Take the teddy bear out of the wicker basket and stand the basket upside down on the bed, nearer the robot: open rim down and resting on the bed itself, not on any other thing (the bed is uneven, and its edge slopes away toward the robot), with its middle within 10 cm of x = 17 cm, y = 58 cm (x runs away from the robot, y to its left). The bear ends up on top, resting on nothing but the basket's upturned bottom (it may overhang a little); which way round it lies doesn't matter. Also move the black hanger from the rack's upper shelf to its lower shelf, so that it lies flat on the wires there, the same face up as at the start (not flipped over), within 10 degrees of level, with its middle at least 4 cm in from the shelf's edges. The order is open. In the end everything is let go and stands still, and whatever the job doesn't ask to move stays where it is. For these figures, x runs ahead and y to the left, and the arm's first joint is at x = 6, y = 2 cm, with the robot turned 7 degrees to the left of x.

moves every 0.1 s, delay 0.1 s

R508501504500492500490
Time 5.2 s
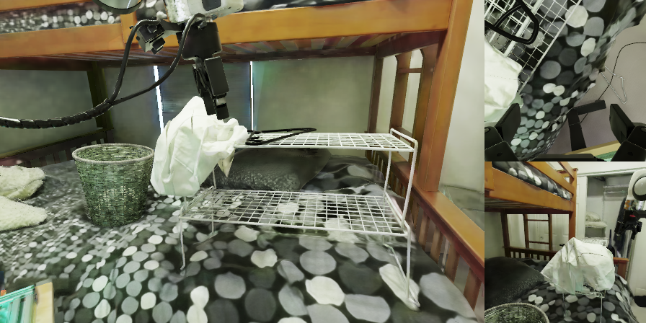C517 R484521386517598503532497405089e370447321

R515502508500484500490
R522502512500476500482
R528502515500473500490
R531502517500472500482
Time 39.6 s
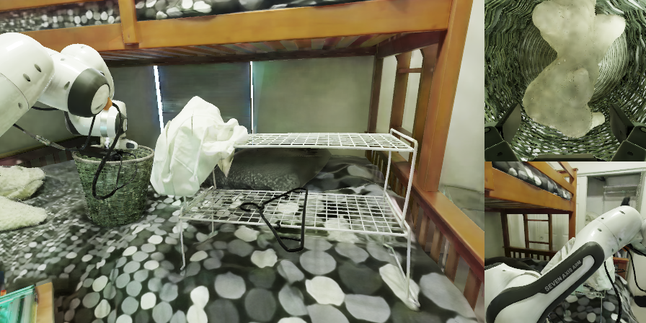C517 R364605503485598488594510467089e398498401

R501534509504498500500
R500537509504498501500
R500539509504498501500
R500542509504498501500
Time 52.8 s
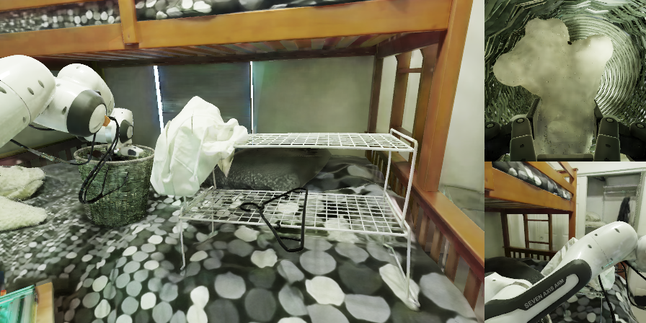C517 R366613510484598486573502431051e392510406

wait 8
R500487499
R501476500
R501466500
R501459500
R501457499
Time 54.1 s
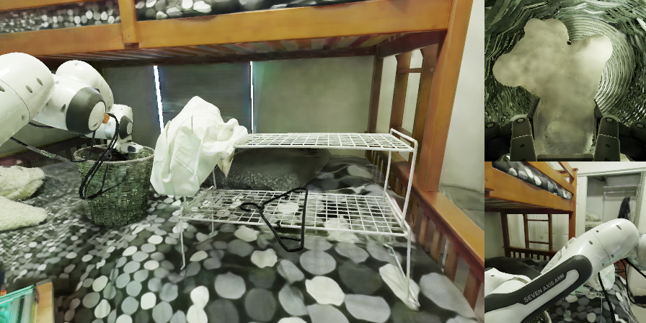C517 R366608510485598486573502432051e392508405

R501458498
R501471496
R501484496
R501495496
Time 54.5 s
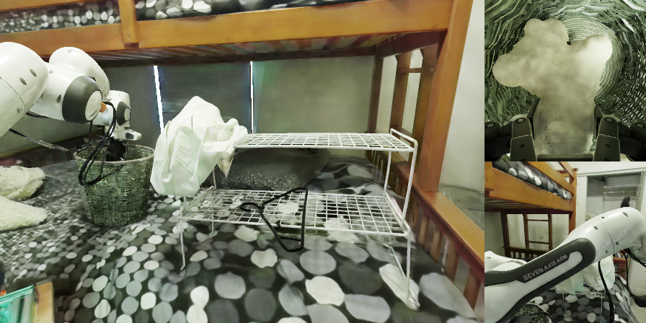C517 R366597511486598487573502432051e391503404

R500501496
R500502496
R500502496
R500502496
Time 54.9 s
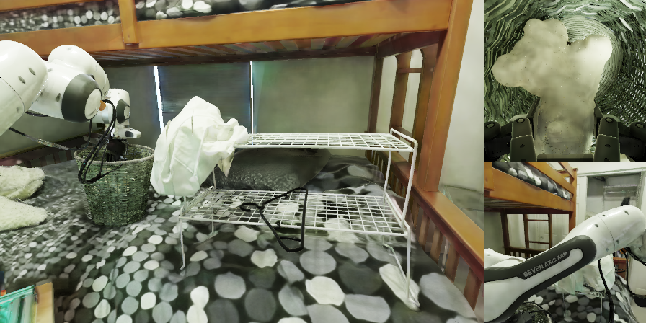C517 R366596511485598486573501432051e391502403

R500501497
R500500498
hold
hold
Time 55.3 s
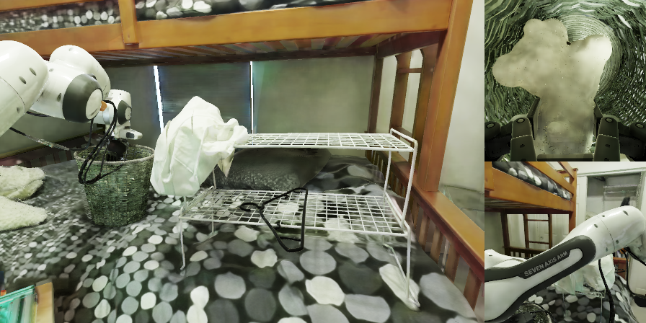C517 R367596510484598485572501431051e392502403

hold
hold
hold
hold
hold
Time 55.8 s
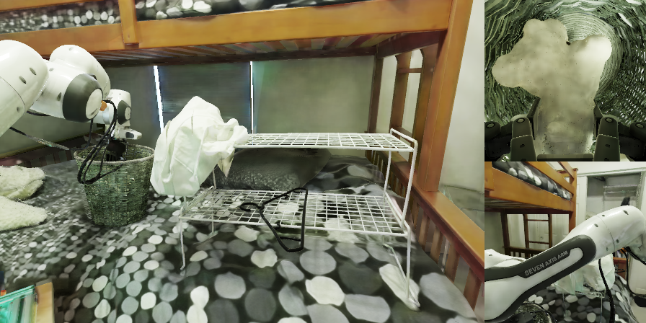C517 R366596510484598485572502431051e392502403

hold
hold
hold
hold
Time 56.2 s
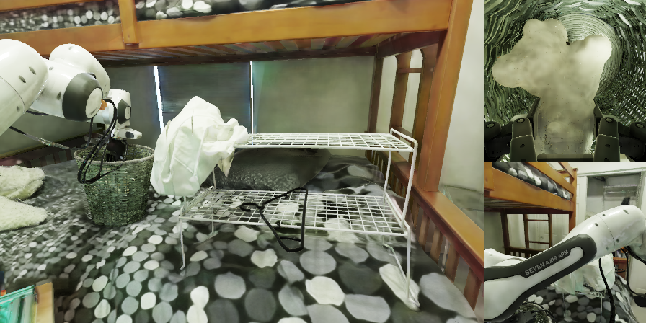C517 R366596510484598486572502431051e392501403

hold
hold
R504480498503500500490
R508459495507500501490
R512439491509500501490
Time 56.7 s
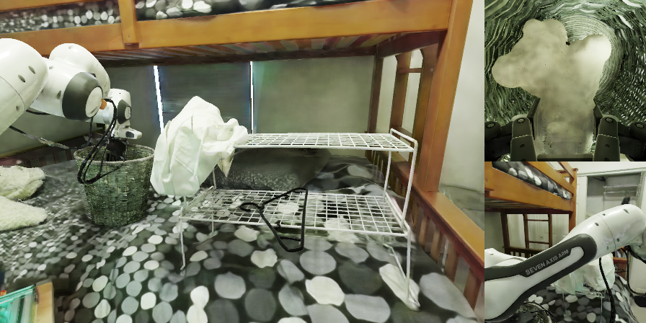C517 R366594510484598488572503431051e393499402

R514427486510499500490
R512423483510499497490
R508426483510498494490
R503429485510499492490
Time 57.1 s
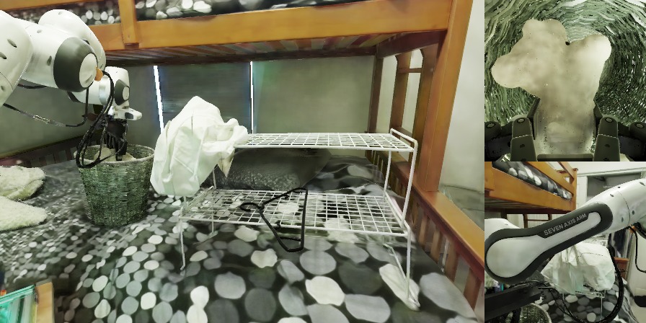C517 R371574510484599499571511430051e396484394

R500431488511499490490
R500431491511500489490
R502431493511501488490
R502452495508501491490
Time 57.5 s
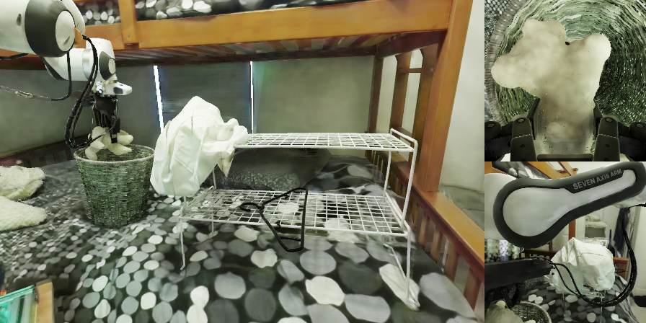C517 R371552508492599510572512432051e393470383

R502473498505500494490
R502492500502499496490
R503502503501499497490
R503504506
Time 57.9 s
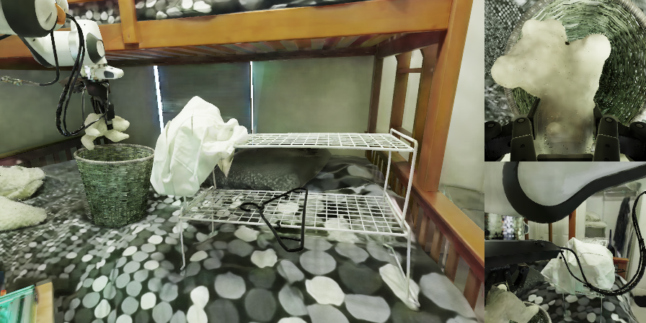C517 R371542505497599514572512431051e391464377

R503502507
R501500507
R499499506
R497500505
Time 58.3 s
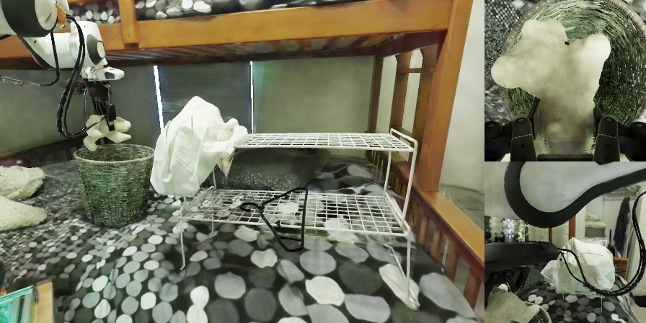C517 R372543505499599515572511432050e391464377

R497500505
R498500504
R499500504
R500499504
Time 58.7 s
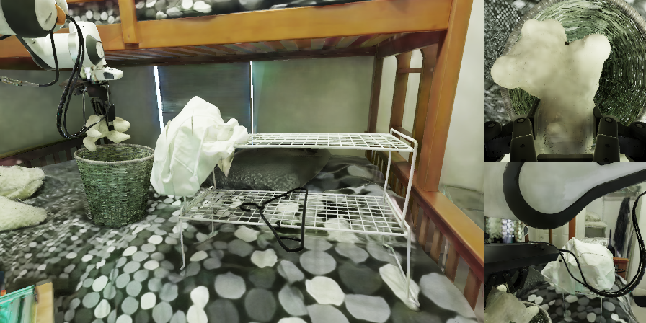C517 R371543506499599515573511432050e391465377

R501499503
hold
hold
hold
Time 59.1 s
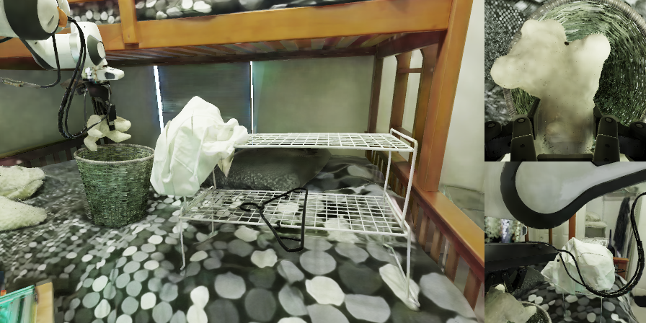C517 R371543507499599516572512432050e391465378

R500500497
R500500497
R500500497
R500500497
R500500497
R500500497
R501499498
hold
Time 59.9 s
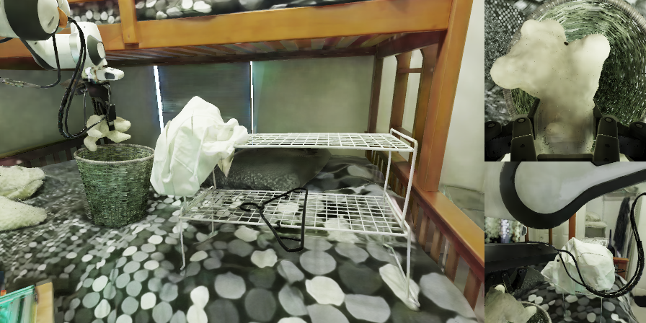C517 R371543507499599515572511432050e391465378

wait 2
R504493486
R509488473
R513483459
R511484458
R513486452500495499490
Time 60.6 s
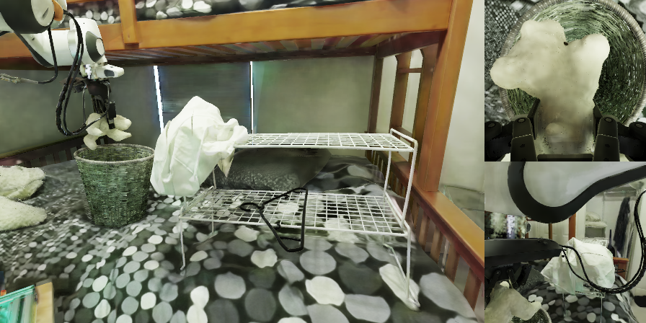C517 R373540503500599515572511431050e390462374

R514489449500492498490
R516492445499490498490
R514495453500491499490
R516496453500489498490
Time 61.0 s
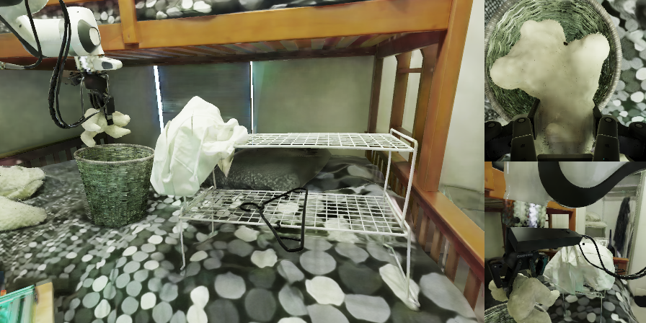C517 R378535492501599513576508435050e389456364

R517497452500487497490
R519498450500485497490
R516499457501488497490
R517498456501487497490
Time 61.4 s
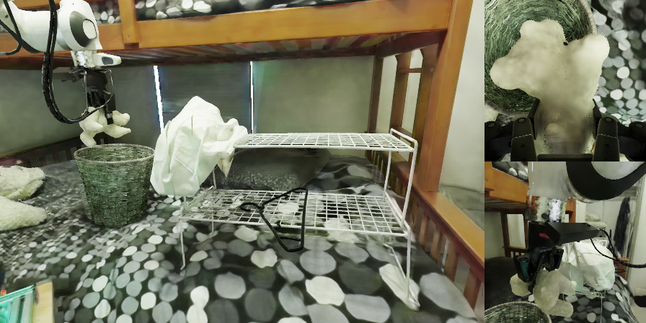C517 R383533480503599511583504444050e386451354

R519498455501486496490
R521497452501484496490
R519498459501487497490
R519498458501487497490
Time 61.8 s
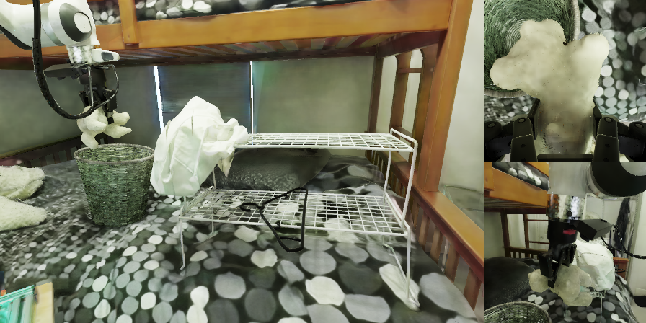C517 R388532469506599509590499456050e382448343

R520498456501486497490
R522498452500484496490
R518499459501487497490
R518498457500487497490
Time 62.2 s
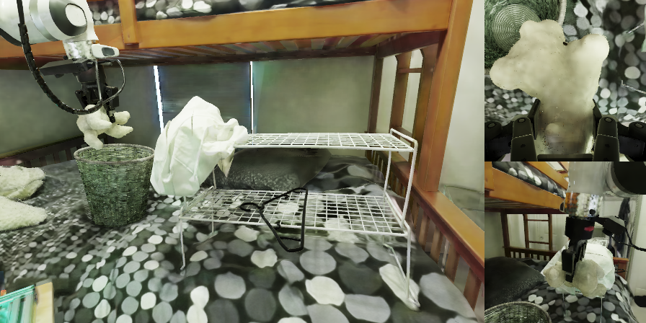C517 R393530458508599509595495468050e378447333

R518498455500486496490
R520498451500484496490
R515499458500487497490
R515499456500486497490
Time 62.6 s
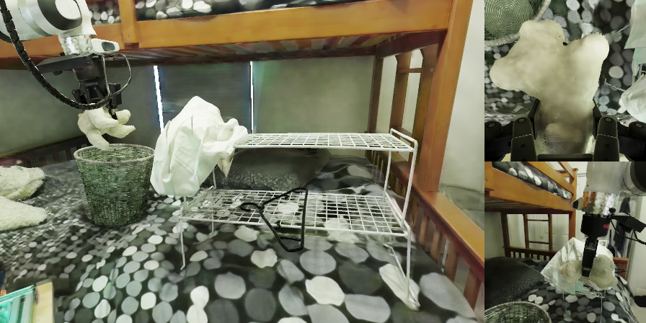C517 R400528447512599509597490480050e374447324

R515498455499485497490
R517498452499484497490
R514499459500487497490
R516498459500486497490
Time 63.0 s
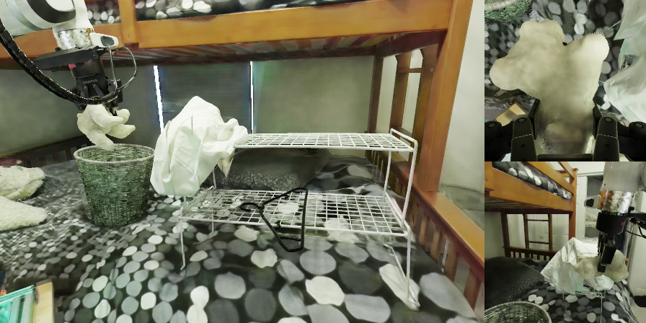C517 R405526436514599508599486493050e370448313

R519498458500484496490
R523498455499483495490
R520499463500486496490
R522498464500485496490
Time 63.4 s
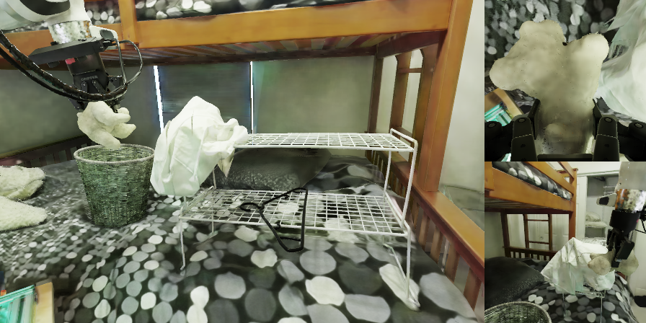C517 R411525425516598509598483506050e368451304

R525498464500484495490
R529497462500482495490
R524498468500485496490
R525497469500485496490
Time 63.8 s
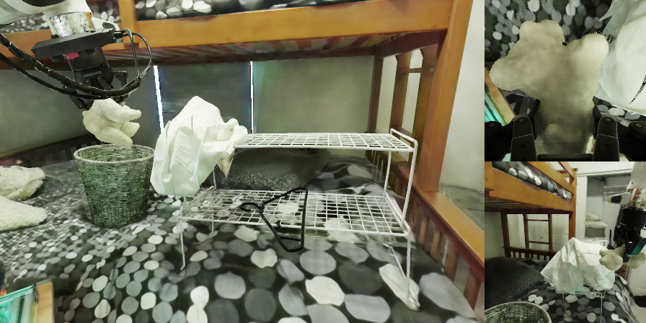C517 R419522415518598510596480520050e366454296

R528496470500484496490
R532495470500482496490
R526497475500485497490
R528496477500485497490
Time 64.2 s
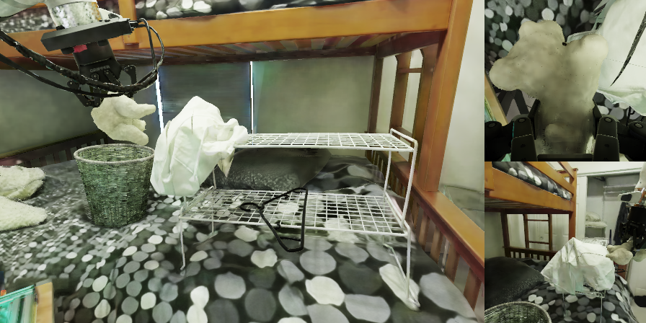C517 R428520407520597512592477533049e366457289

R530496478500484496490
R535494478500483496490
R529496482500485497490
R531495485500485497490
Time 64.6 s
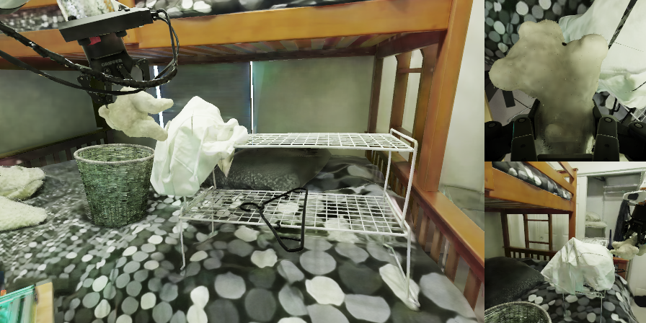C517 R438518400520597514586475545049e366459285

R535493487500485497490
R540490488500484497490
R535490493501486498490
R538489496501486497490
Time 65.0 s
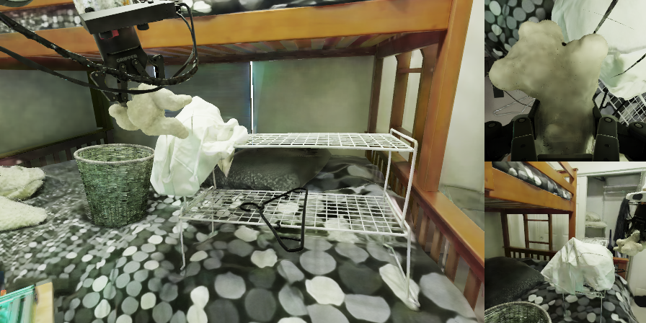C517 R448516394520597516579475555049e368460283

R541490499501485497490
R547490501501484497490
R541492504501487497490
R544493509501487496490
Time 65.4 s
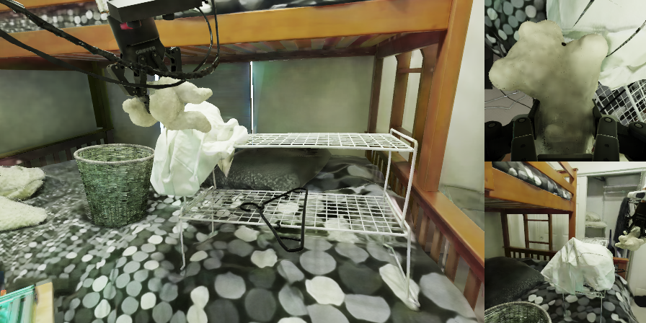C517 R458514390518596519572474565049e372459283

R547493513501487496490
R553493514501486495490
R546494514501489496490
R548496517501489495490
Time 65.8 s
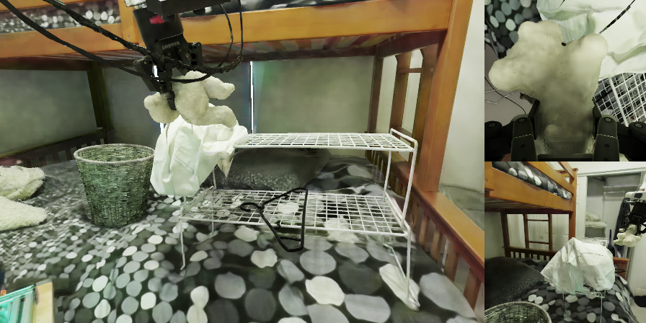C517 R469512390517596522564472572049e377457286

R549497521502489495490
R553497524503488495490
R545497522502491496490
R544499526503492496490
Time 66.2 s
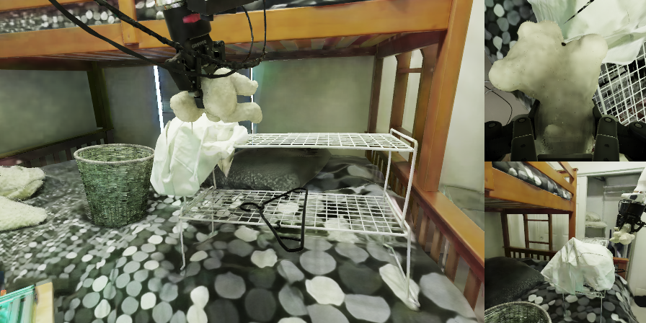C517 R482512392518595524556470577049e384454292

R544499531504492496490
R548500535504491496490
R541500530504493496490
R543501532503494496490
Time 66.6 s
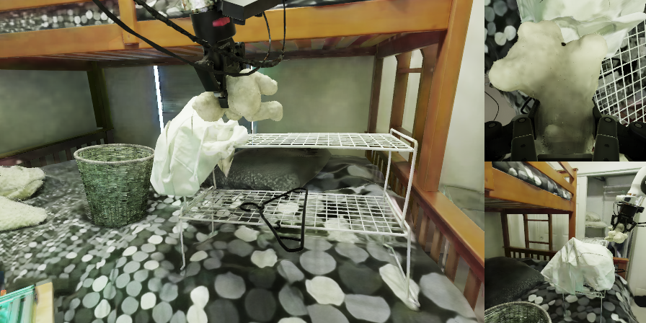C517 R492513397518594528550467580049e391451299

R543502535504494496490
R546503538505494495490
R541502533504495495490
R542503533503496495490
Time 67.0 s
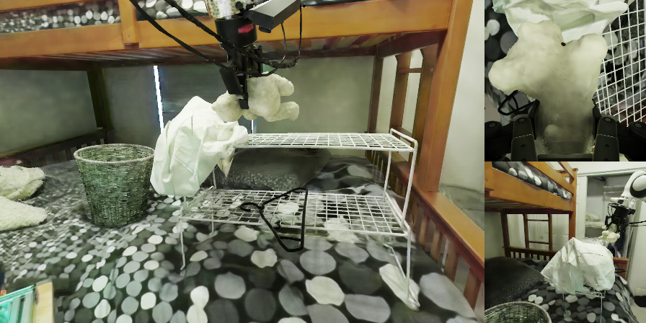C517 R502514404517593532546464581049e397449309

R544503535503496495490
R548503537504495494490
R543502531503496494490
R545504531502497493490
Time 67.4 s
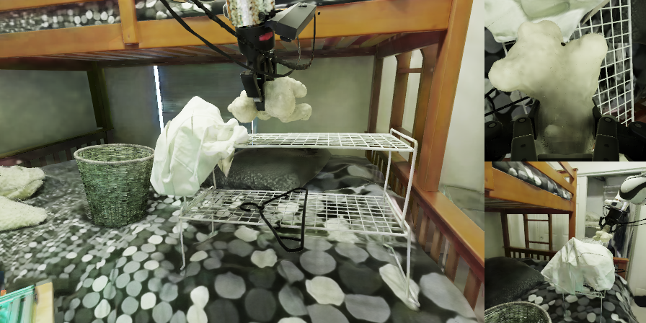C517 R510516412516592537542460581049e401448322

R546506533501497493490
R550508535502497492490
R543508527500497493490
R538515523498498494490
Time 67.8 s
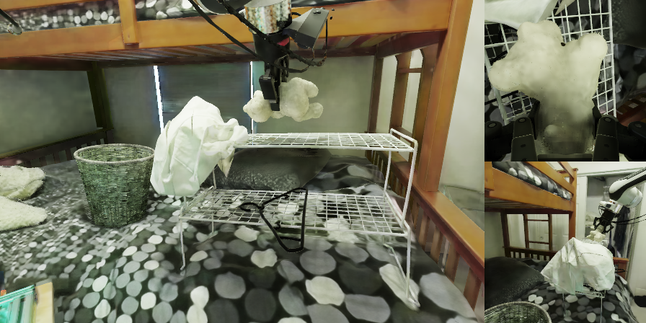C517 R519517421517589542539455581049e402450339

R532518519497499495490
R528519517498499497490
R524518515
R521515512
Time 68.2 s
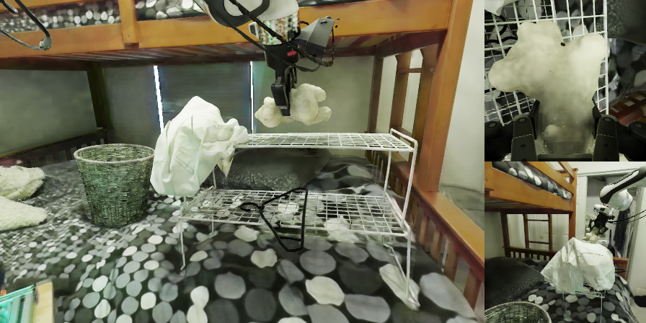C517 R526522427520590540536456582049e404453353

R518513508
R515512505
R513511504
R511511503
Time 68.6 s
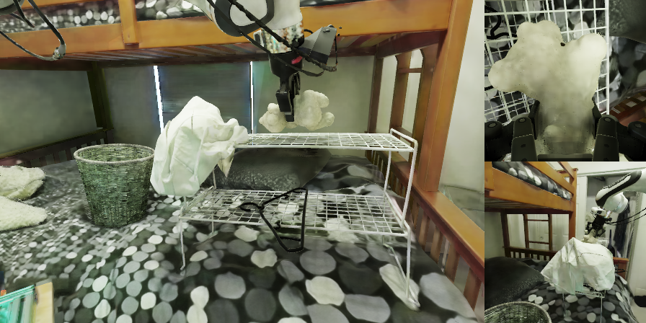C517 R528525430520590539536457583049e406456358

R511511503
R511511503
R511509502502500498490
R511506502502500498540e507503501
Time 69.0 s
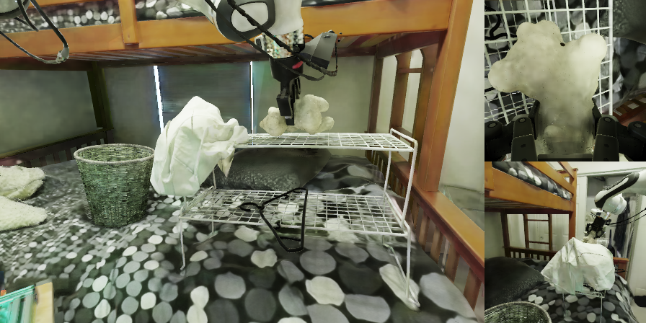C517 R529528430519590538536457583049e406457360

R511504501502500497540
R512502501502500497540
R511501500502500497533
R511501499502500497524
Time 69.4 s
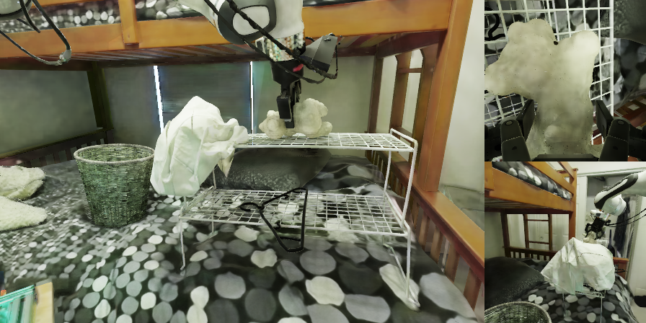C517 R529529431519590539536457583069e407457360

R508502499502500498515
R505502500501500499507
R502502501
R500502501
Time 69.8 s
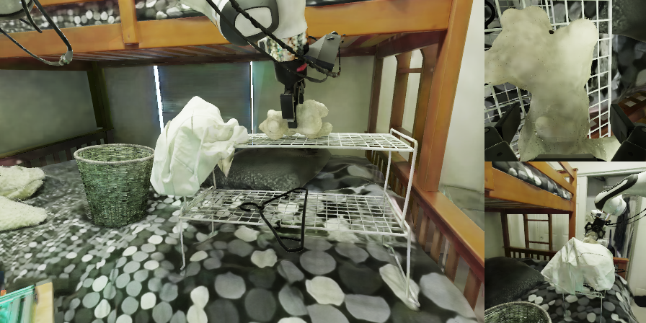C517 R531529430521589540535455582089e408457359

R500502501
R500502500
hold
hold
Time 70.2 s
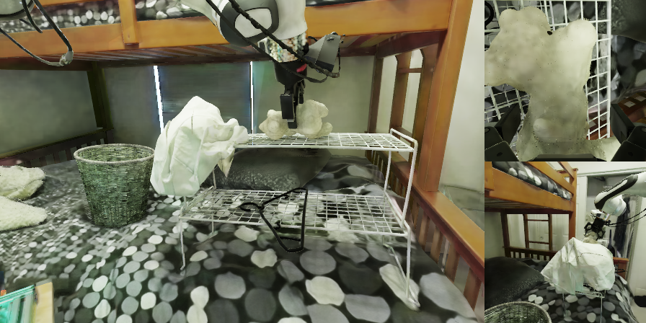C517 R531529431521589540535455582089e408458360

hold
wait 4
R495478490
R490456480
R478441468502498502500
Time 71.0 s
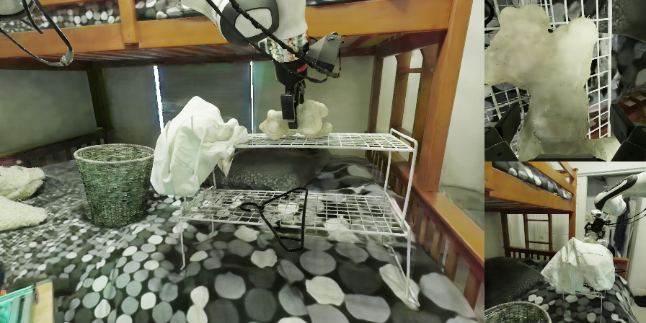C517 R532528430521589540535455582089e408457358

R463433461505496505500
R451449459509493509500
R444470460512491512500
R439489462513489514500
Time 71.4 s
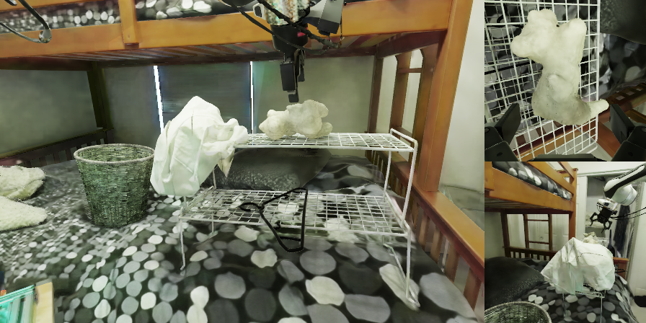C517 R528511420521588543531452582089e404452346

R448501473510490512500
R448503476509489511500
R448502476509488510500
R445501473510487510500
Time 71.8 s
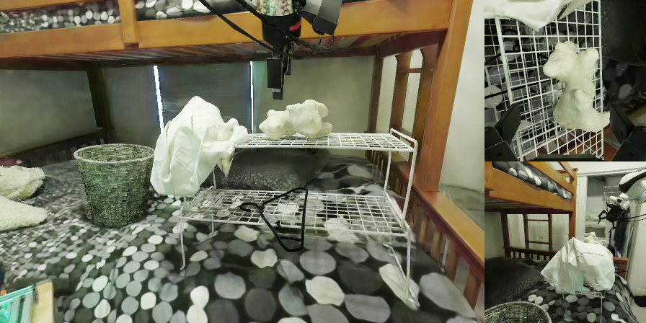C517 R518508411509584554530446579089e402448328

R453499477509489508500
R450498476508490508500
R447498476507490509500
R441498476507490510500
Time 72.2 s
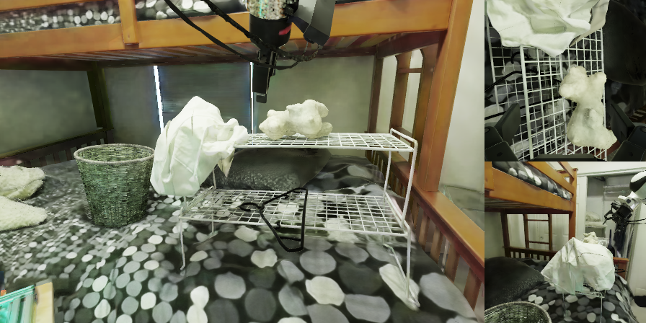C517 R507508405498579561528442576089e399449316

R449498480506492508500
R447498483504494507500e485513445
R443499486502495507500e482515446
R437500487501497509500
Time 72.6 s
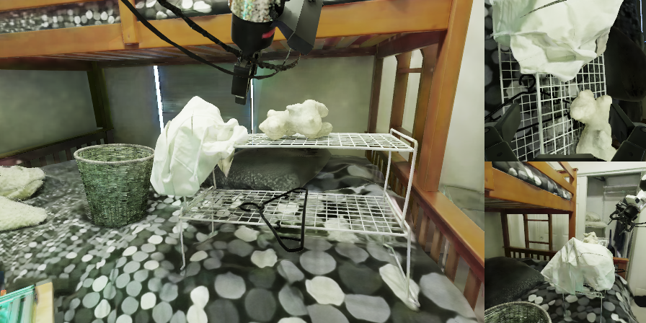C517 R496508401490575566527439574089e396450304

R445499489500498508500
R445500491498501508500
R444501493496503508500
R440503495495504509500
